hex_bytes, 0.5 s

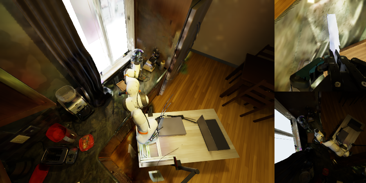R -15 1089 852, -3 100 1, -96 -3 -29, 9. Camera 1267, 0 84 54, 100 0 0

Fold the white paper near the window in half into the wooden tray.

7ED81B7F980380681CFFF
